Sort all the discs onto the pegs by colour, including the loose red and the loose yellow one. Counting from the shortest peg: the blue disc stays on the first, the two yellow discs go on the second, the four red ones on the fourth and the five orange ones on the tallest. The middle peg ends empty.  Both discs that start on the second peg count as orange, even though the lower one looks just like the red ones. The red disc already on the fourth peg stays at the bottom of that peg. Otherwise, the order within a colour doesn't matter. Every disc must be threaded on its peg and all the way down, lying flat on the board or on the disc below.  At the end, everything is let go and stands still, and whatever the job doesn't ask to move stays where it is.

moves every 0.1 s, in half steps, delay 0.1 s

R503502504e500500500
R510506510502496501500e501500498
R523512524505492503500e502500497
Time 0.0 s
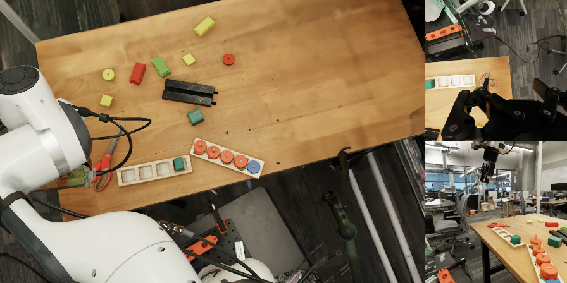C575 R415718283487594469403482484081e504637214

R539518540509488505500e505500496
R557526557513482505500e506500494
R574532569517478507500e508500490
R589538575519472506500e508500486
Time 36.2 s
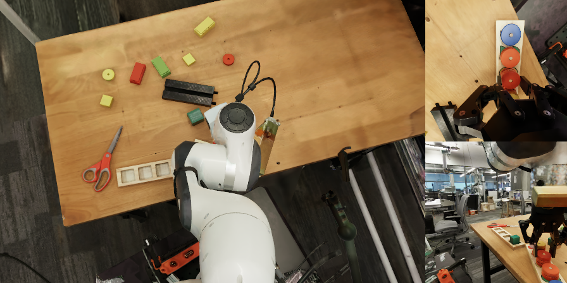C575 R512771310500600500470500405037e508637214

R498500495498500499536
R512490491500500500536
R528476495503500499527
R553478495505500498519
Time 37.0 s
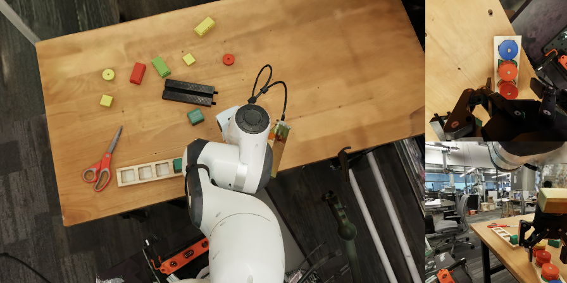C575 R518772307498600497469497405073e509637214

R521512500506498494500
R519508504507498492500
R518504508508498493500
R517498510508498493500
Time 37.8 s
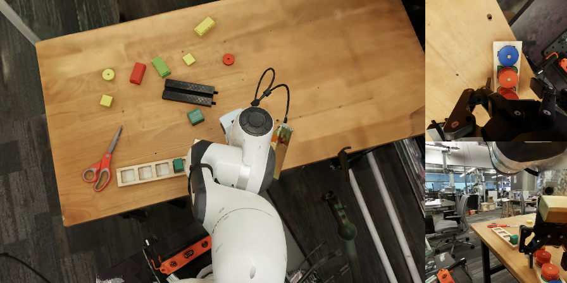C575 R520774306498600498469497405073e509637216

R511492501505500496500
R504492500
R501492498
R497494498
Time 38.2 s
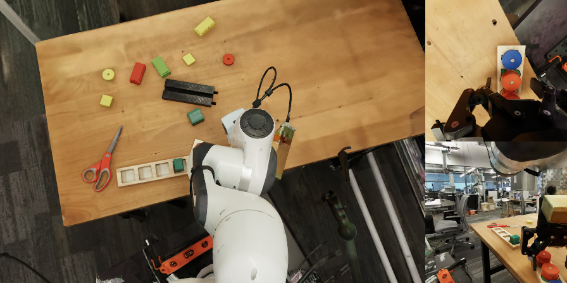C575 R522774307500600500470500405073e509637216

R497496498
hold
hold
hold
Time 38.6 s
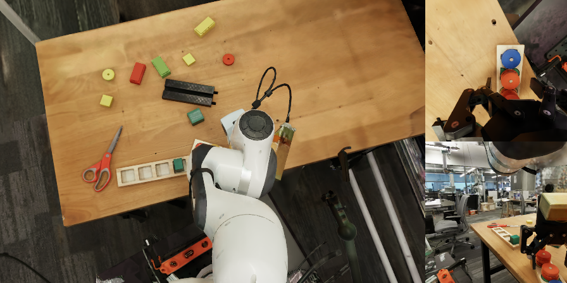C575 R522773307500600500470500405073e509637214

hold
hold
R500502500500500500460
R500502500500500500460
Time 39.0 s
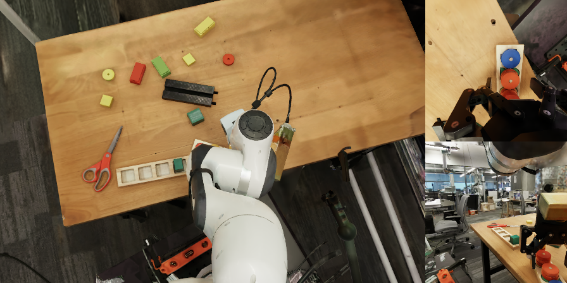C575 R522773307500600500469500405071e509637214

R500502500500500500460
R500502500500500500460
R502502501500500500460
R502502501500500500460
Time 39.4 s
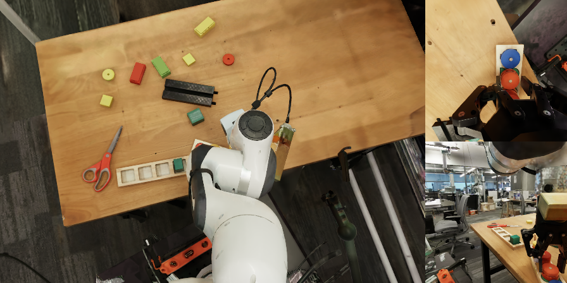C575 R522773306500600500469500405035e509637214

R502502501500500500465
R502502501500500500465
R500502500500500500465
R500502500
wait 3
R497492496
R495482493
R495464493
R495446493
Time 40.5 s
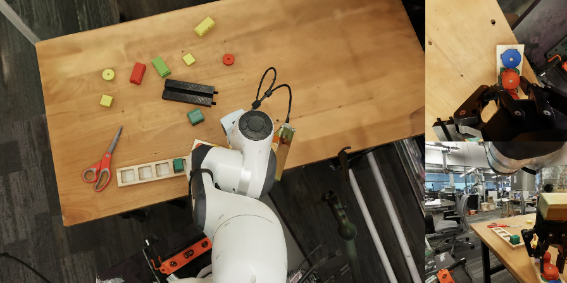C575 R521773306500600500469501405035e508637213

R495430493
R497418494
R473422503
R450432511503500502490
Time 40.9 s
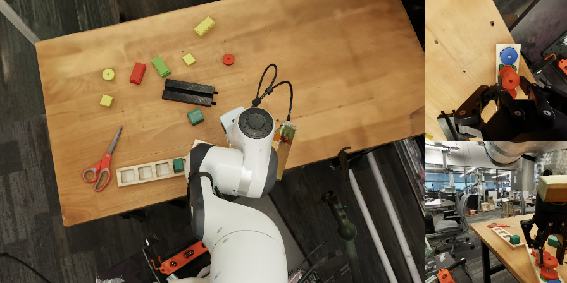C575 R521765306501600501469501405035e508637207

R412452522506500501490
R379470528507500504490
R361480532508500507490
R359486536511500509490
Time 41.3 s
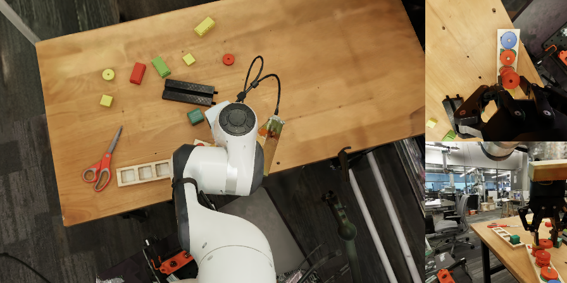C575 R511761309502600504470505405035e507638203

R386490532511502509490
R413494525511502509490
R446506515510502508490
R467516509509502509490
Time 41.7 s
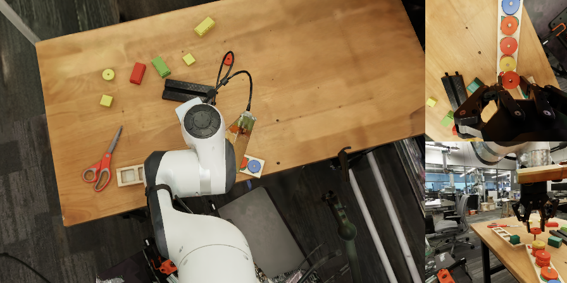C575 R496759313502599511470511405035e506638203

R477520503505502507490
R481518501501502507490
R481510501501502507490
R480504503501502507490
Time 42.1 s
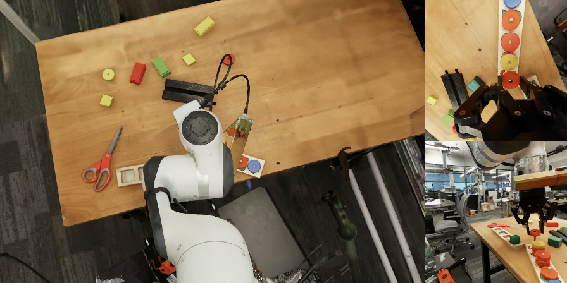C575 R495762314501599514470514406035e506638204

R480500503499500506490
R481498501499500506490
R481498501499500506490
R481498501499500506490
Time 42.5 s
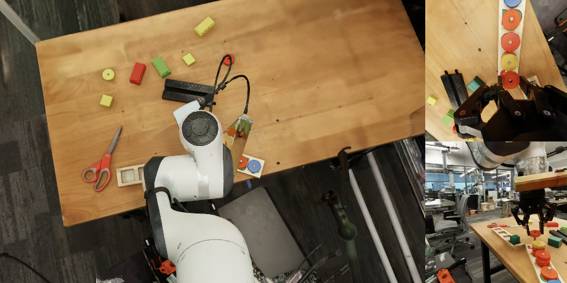C575 R495762314501599514470514406035e506638205

R483498502
R489498503
R495498504
R500498504
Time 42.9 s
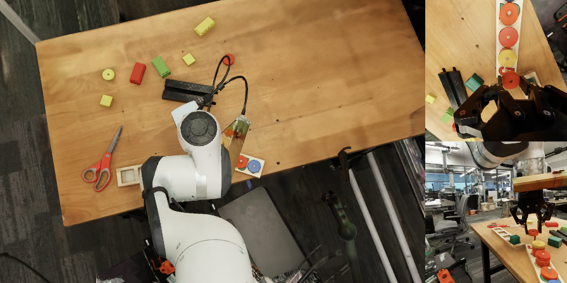C575 R492762314499599514469513406035e506638205

R503498504
R503498504
hold
hold
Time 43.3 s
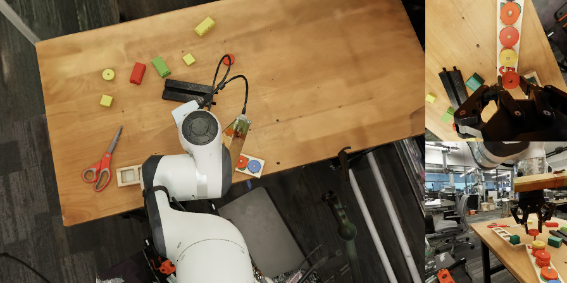C575 R493762314498599514469513406035e506638205

hold
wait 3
R499504502
R501506507500502500490
R500510512
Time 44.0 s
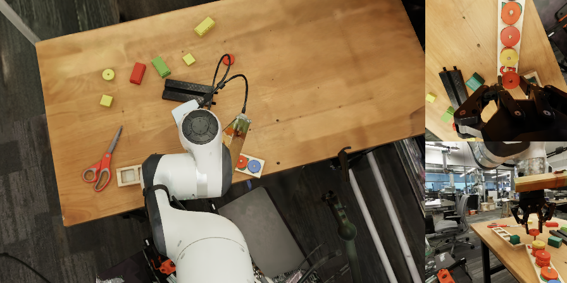C575 R493762314498599514470513406035e506637206

R500508512
R500508512
R500504509
R501504507
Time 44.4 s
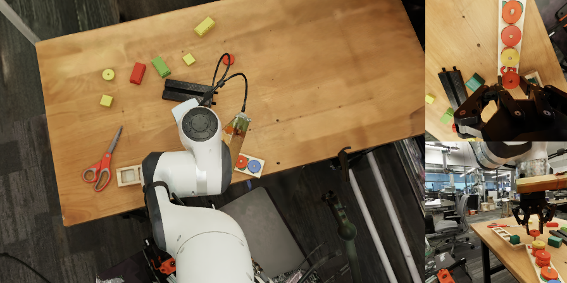C575 R492763315498599513469512406035e506637208

R502504505
R500504504
R501506503498502499490
R500508500496502500490
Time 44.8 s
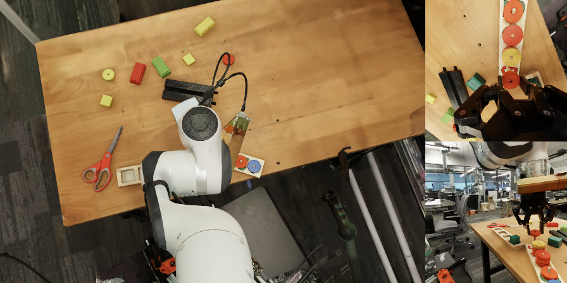C575 R492763316498599513469512406035e506637209

R500508500489502499490
R502506501483502497490
R502510501479502497490
R502512501479502497490
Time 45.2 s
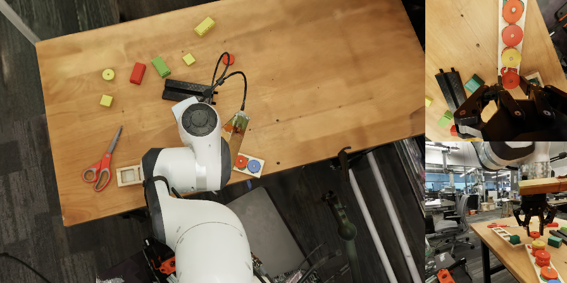C575 R492765316499600508470507405035e505637212

R503514502481502496490
R504516500486504497490
R505516498490504497490
R506512497495504497490
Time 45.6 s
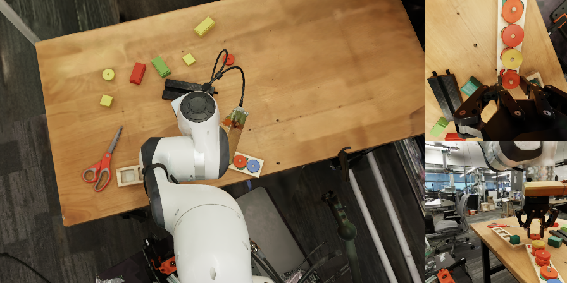C575 R492768316499600502470501405035e505637218

R506512497
R505512498
R504510500
R504514500
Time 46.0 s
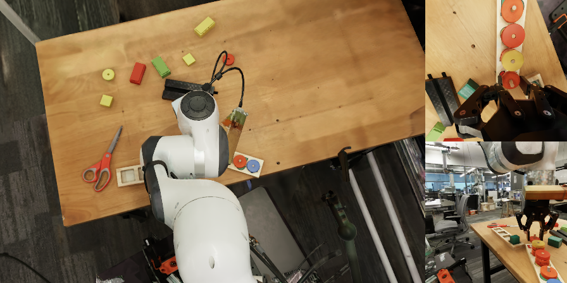C575 R492770316499600500469500405035e505637220

R505516498
R505514498
R505516498
R505516498
